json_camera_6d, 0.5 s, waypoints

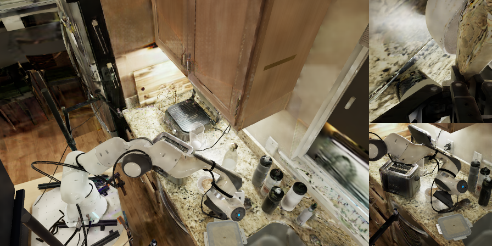R 181 343 1359, -14 -12 98, -71 -68 -18, 11. Camera 1340, 0 -67 -74
{"arm": {"position": [0.181, 0.343, 1.359], "rotation": [-0.690, 0.724, -0.011, -0.710, -0.680, -0.185], "gripper": 0.011}}

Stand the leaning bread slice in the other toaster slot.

{"arm": {"position": [0.143, 0.273, 1.270], "rotation": [-0.797, 0.603, -0.019, -0.603, -0.798, 0.006], "gripper": 0.011}}
